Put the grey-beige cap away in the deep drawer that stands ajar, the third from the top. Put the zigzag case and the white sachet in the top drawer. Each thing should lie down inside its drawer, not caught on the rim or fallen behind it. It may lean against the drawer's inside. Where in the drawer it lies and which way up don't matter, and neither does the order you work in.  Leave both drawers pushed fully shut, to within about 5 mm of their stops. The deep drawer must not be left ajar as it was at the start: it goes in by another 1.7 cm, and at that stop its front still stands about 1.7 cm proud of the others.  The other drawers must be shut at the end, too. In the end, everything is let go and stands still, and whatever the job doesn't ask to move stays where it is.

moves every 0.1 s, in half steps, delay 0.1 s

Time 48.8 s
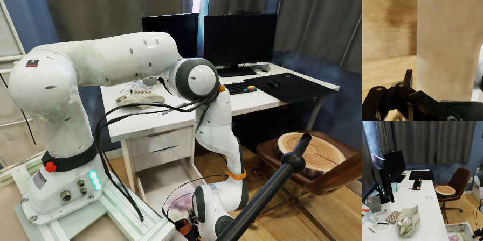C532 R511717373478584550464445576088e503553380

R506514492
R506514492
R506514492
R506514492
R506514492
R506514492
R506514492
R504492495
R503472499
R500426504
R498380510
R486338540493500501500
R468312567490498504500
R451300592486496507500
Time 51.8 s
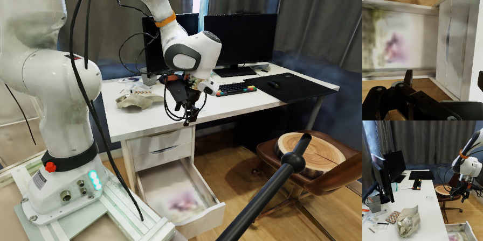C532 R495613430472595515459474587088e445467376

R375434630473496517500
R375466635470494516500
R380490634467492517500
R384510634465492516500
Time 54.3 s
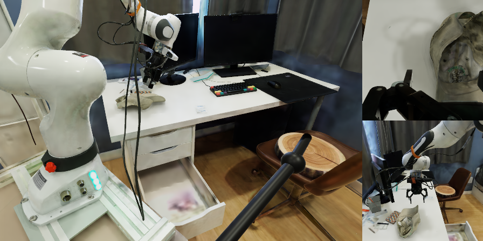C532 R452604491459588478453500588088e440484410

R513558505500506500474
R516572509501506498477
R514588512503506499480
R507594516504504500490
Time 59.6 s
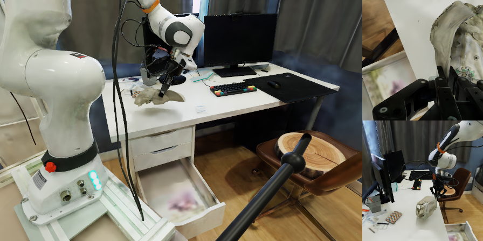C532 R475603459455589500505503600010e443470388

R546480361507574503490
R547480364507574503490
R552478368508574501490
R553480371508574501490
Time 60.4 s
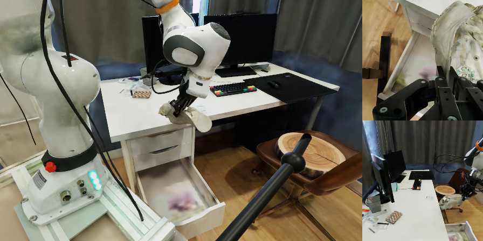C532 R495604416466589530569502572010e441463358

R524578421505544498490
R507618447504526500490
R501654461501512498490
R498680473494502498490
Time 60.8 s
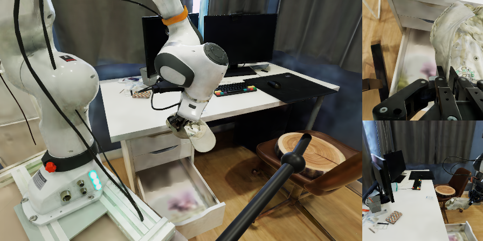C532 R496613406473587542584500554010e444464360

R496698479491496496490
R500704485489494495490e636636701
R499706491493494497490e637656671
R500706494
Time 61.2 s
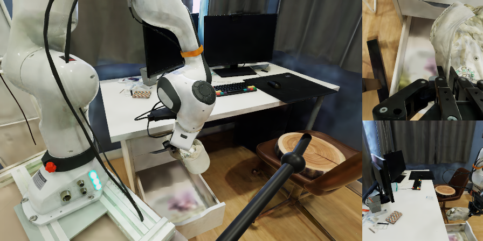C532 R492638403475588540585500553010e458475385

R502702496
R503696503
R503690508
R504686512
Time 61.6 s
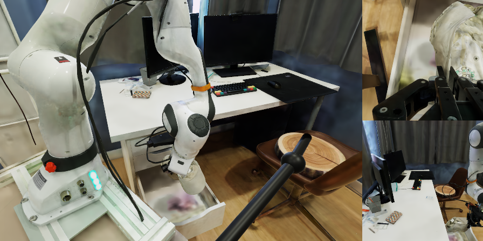C532 R489664401474589537584502554010e473497403

R505682515
R504682517507500499490
R501682518507500499490
R499674517507502499490
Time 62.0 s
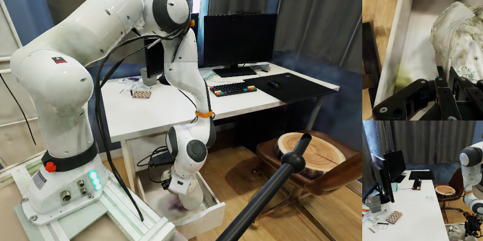C532 R488688401474589536583502555010e482520410

R498668516507502499490
R498650514507504499490
R500634515507504499490e523630475
R500612515507504499490e520606472
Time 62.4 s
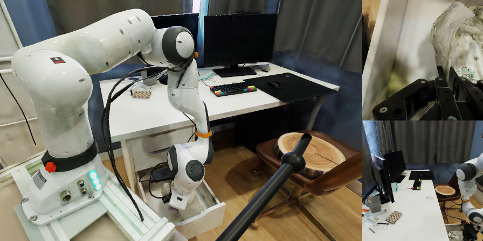C532 R487709402473589536583503556010e485541412

R502594516508504497490
R505570513506504496490
R504552510504504495490
R503540510504504495490
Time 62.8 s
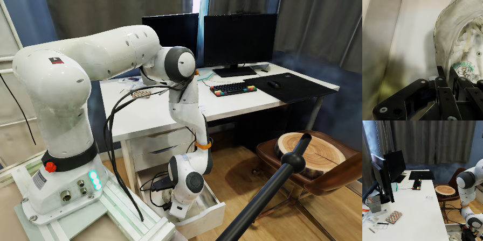C532 R487721402472589537583502556010e486553410

R501532509503504497490
R501528509503506497540
R501530509503506497540
R501530509503506497540
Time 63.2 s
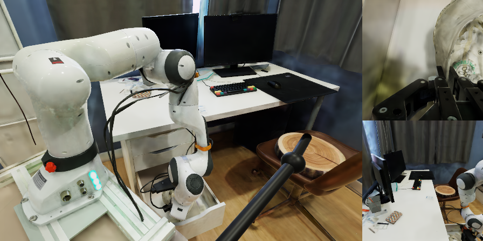C532 R487722402472589537582502557016e486555410

R497526507502506496533e519520475
R495514507501506498525e521508474
R497504507503506499516
R498466504503504499509
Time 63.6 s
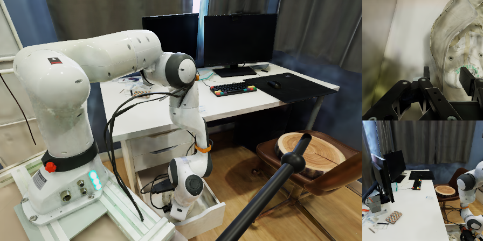C532 R487725403473589537583502556050e486556408

R499430502
R498382504503502499516
R496342505503500499515
R494328504503500499531
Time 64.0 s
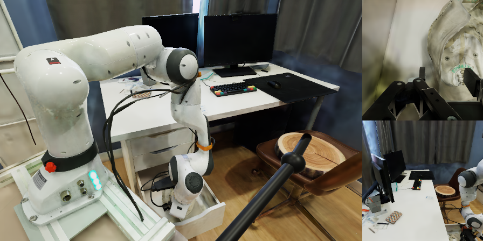C532 R488719403474589538584501554060e488550407

R489324500502500501522
R484368498502498501515
R480412496501498503506
R478450495
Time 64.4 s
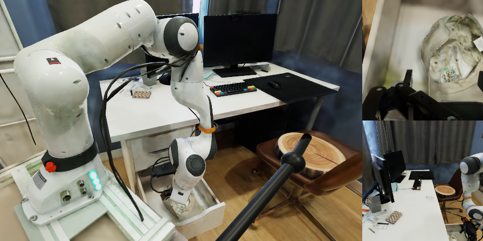C532 R490699404476589539584499554088e488532407

R479474493
R483486495
R486488497
R491488501
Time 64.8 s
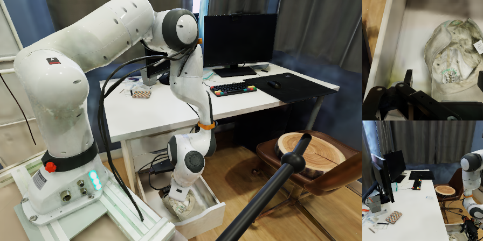C532 R488696403475589539584500554087e487527407

R497488503
R498490506
R498494504
R498498504
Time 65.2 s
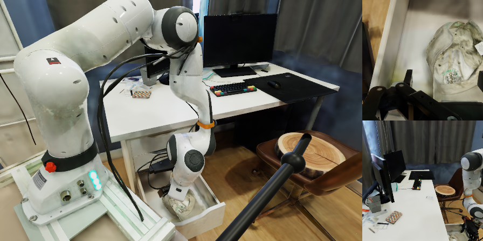C532 R487695403474589539584500555087e487526406

hold
hold
hold
hold
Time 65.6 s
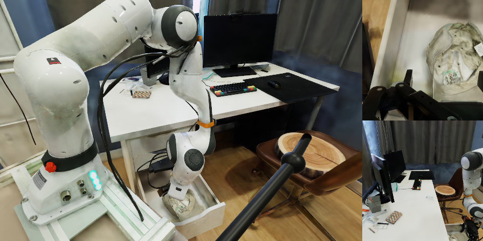C532 R487694404474589539584500555087e487526406

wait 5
R527502461506482490500
R553500424515464478500
R577500391523448471500
R588500376528442468500
R591502373531440467500
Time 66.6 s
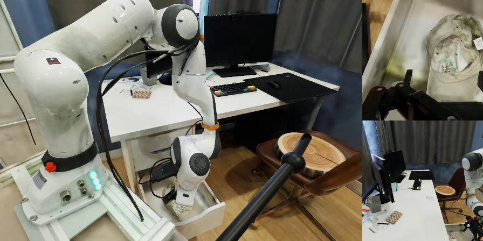C532 R494693394475589538572490569087e489526404

R592504376532438465500
R591508379532436465500
R589510383532434465500
R579528396530434465500
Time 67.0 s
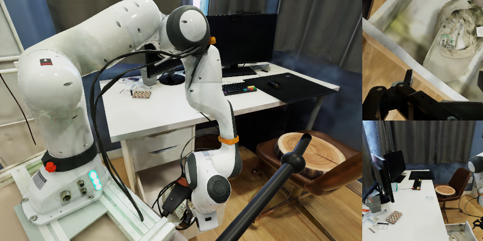C532 R507692374478588543544470584087e496529393

R570544408530434465500e547572413
R550582432530434465500e541598417
R534610454530432465500
R520640472532432465500
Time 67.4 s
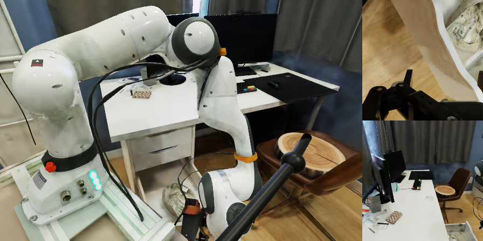C532 R517696361479586547509454588087e502537383

R509660484532432465500
R495642513527444472500
R483616536520456478500e496602457
R482574549514472486500e497558475
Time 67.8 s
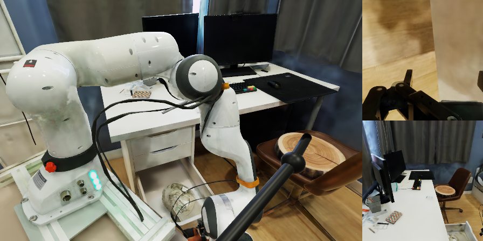C532 R517714359477583550476445580087e504553375

R488540549508484490500
R493518543505492493500
R492508536502496494500
R479504550502496494500
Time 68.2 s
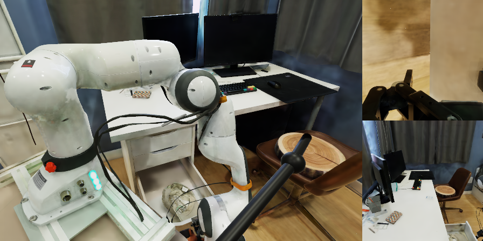C532 R514721367475582552468443576087e504559374

R468502573504498495500e500482511
R448500615507498499500e497478523
R432498649511500500500
R422496669514500502500
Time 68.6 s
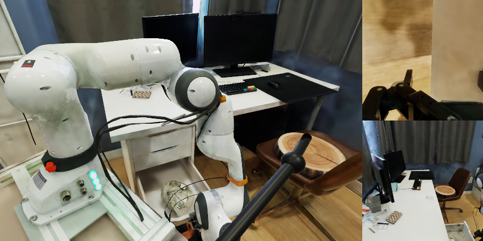C532 R511722375475582551467443575087e503558376

R417494676516500502500
R418494672514500502500
R422494665513500501500
R424494659513500501500
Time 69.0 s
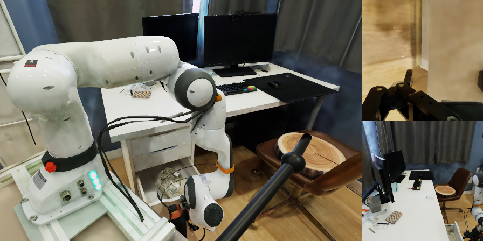C532 R500723399473578557469437571087e501557383

R424494653513500501500
R424494653512500503500
R424496653512500503500
R434500633511500500500e477514540
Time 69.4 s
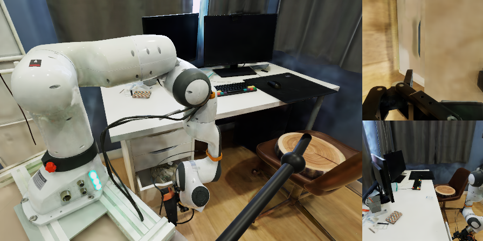C532 R490722422471574560470433568087e498558390

R444504615507502499500e476516538
R460508587
R471512566
R482514544
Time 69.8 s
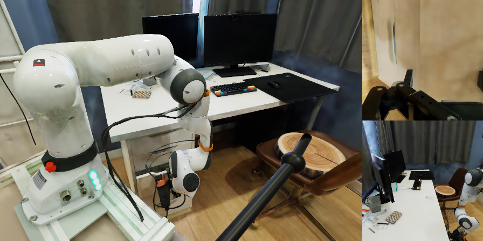C532 R481720439470572563471430566087e495558396

R486516533
R490516529
R491516527
R492516525
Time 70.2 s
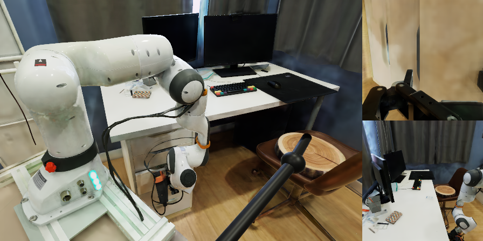C532 R479720444470572563471430566087e494558398

R492516525e482516523
R490516524e482514523
R490514524
R490512524
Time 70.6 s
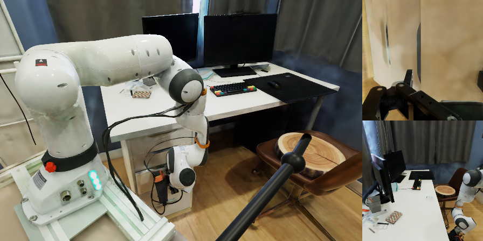C532 R479720444471573562471431567087e493558399

R490512524
R502510501
R513510475
R523468453520500504500
R533424431532500511500
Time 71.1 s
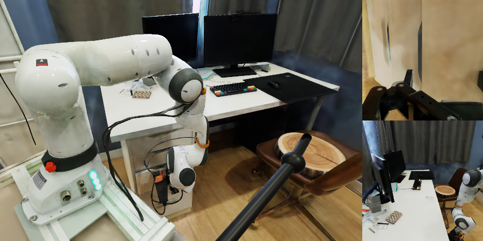C532 R480721443471573562471431566087e494558398

R527376440544492520500
R520338456546484525500
R507316488544478529500e533404451
R494310510542474530500
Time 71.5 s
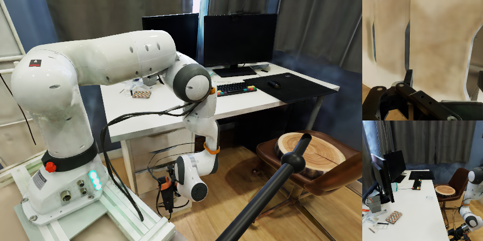C532 R483707436461556573473417549087e499552390

R480310528539470531500
R474316532537468530500
R468344541532470526500
R467370545529474525500
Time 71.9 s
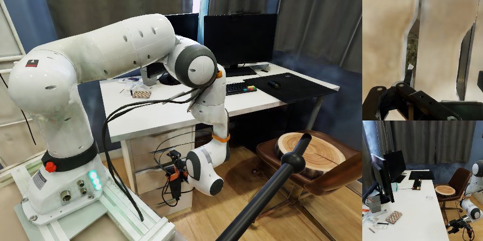C532 R482681441442532575480405526087e501541387

R466408546520482519500
R466438546513486516500
R474464537508490512500
R483478525505494509500
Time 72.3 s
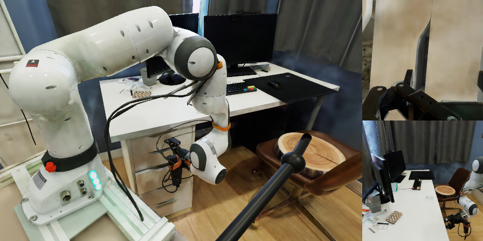C532 R478668448434520572486402514087e501537387

R495486513504496506500
R503490503
R507492499
R507492499
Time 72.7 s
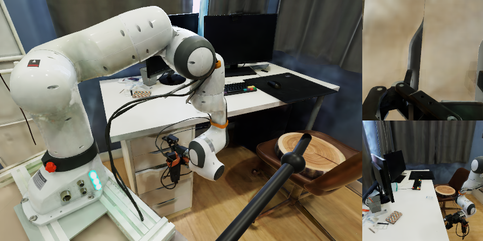C532 R475666451431518570487402512087e500537389

R507494499
R506496496
R506498496
R503502497
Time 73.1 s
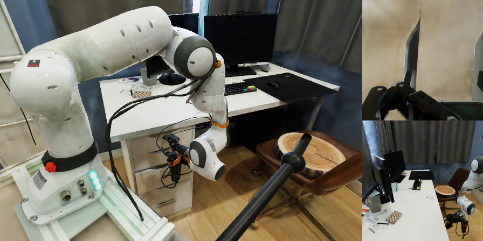C532 R476665451431516570489401512087e500537389

hold
R498504499
R497504501
hold
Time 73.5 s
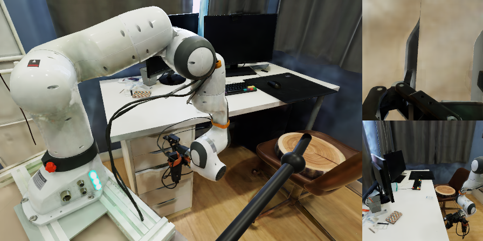C532 R476665451431516570489401511087e500537389

hold
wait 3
R496500509
R491502516
R489502521
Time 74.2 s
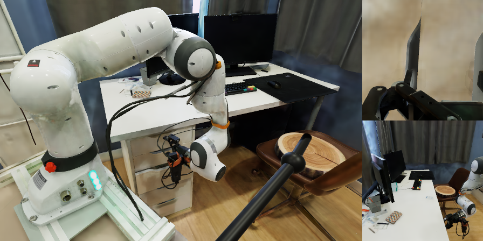C532 R476665451431516570489401511087e500538389

R487504525
R489506526
R492510525
R495514524
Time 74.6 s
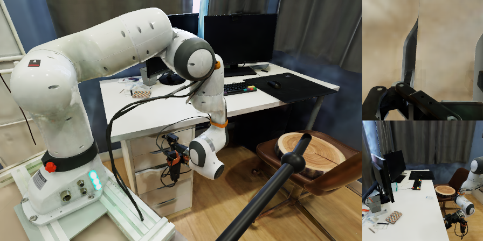C532 R474664453430514569490401510087e499538390

R497518523
R497522523499506502500
R498524525503506503500
R496522524507506509500
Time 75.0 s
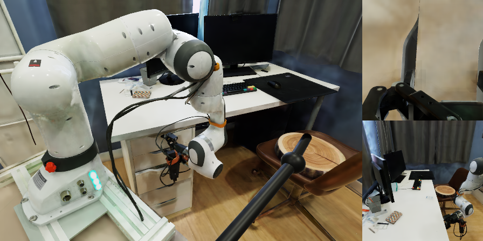C532 R473665455429513569490401509087e499540391

R496520524512506513500
R496520524515506517500
R498518521517506518500
R499514517512506513500
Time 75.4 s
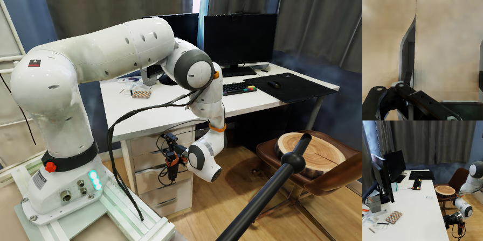C532 R471665457429504570497400503088e499545390

R501512513508504508500
R504506510
R505502509
R506502507498502499495
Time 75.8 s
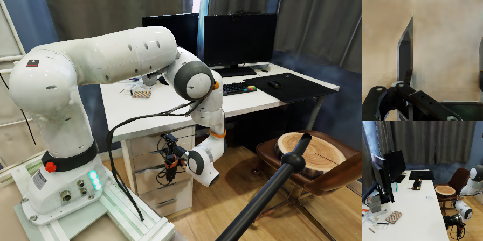C532 R471664458429496571502400497087e500551389

R504502506498502499495
R504504506
R504504506
R504504506
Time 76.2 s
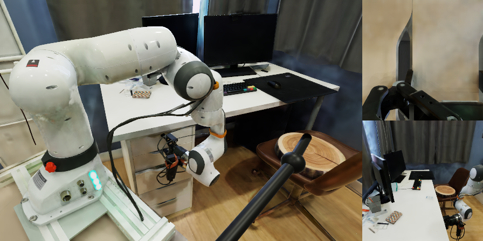C532 R471664458429496571503400497086e500551389

R504504506
R504504506
R504504506
R504504506
R504504506
R504504506
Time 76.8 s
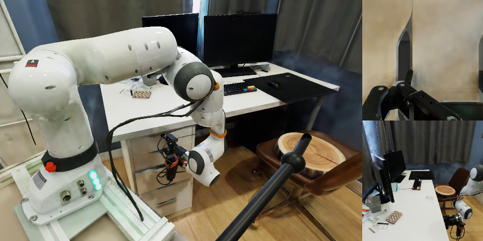C532 R471664458429496571503400497086e500551388

R504504506
R504504506
R504504506
R504504506
R504504506
R504504506
R504504506
R504504506
R504504506
R504504506
R504504506
R504504506
R511502489496502498460
R517500475
R536500433
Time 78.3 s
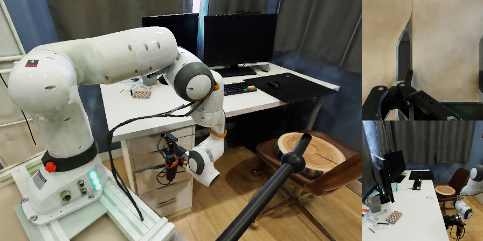C532 R471664458429496571503400497086e500551387

R555500393
R573500355
R584500331
R588500324
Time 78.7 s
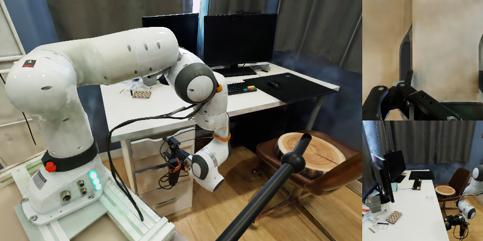C532 R475664448429496571503400497086e502551383

R586500328
R581500339
R578500346
R570500362e508518432
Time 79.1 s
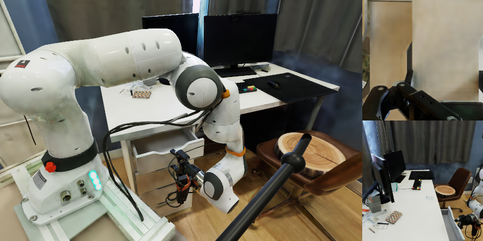C532 R486664425431497572502400498086e505551372

R565500373e507522436
R557500394
R551500408
R540498430
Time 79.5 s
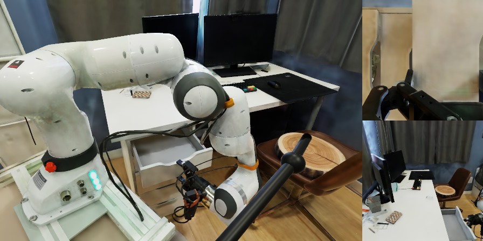C532 R493664409431497572502400498086e507553362

R532498448
R525498465
R521498474
R520498478500496500514
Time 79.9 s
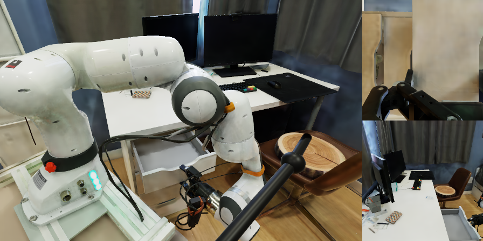C532 R496664403431497572502400498086e507554359

R520498478
R522498472
R523498466
R511496468
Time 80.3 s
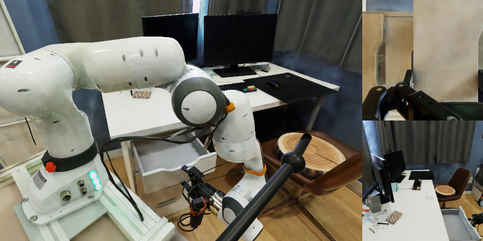C532 R499665402431499572501400500088e507554359

R502496473e498512484
R494494478505498504500e499510487
R490490483505498504500
R488490487507496505500
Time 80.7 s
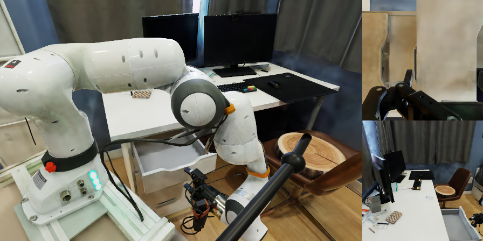C532 R501666399431500573501400501088e507555357

R489488489506496502500
R490488492507496503500
R494486493506498502500
R498490495
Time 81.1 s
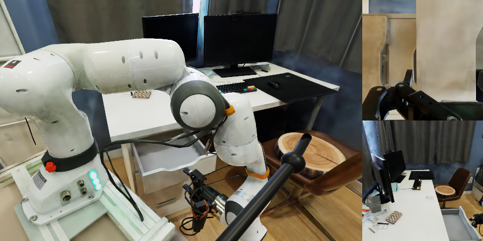C532 R500665399430499572502400500088e507556357

R498494495
R499496497
hold
hold
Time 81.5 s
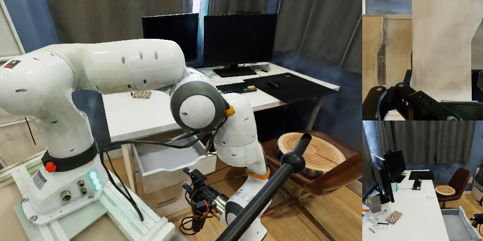C532 R500664398430497572503400499088e506556356

hold
hold
R504494491488500487500
R511488485476500475500
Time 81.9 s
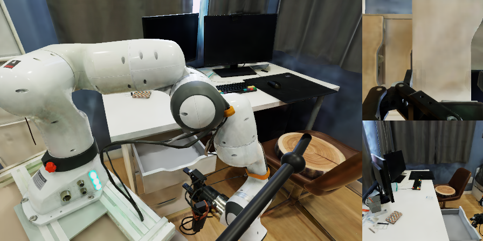C532 R500664398430497572502400498088e507554357

R515460480464500466500
R517424485457500458500
R506400518449500451500
R492392546444502447500
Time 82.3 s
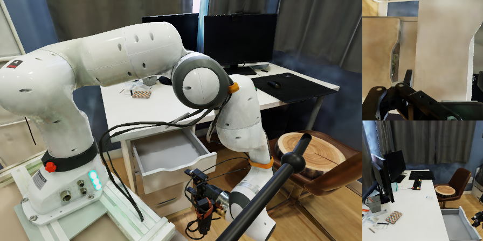C532 R503662394430517570488401512088e506541361

R472390568441504443500
R455392577440504441500
R451394573437506442500
R452394565437510442500
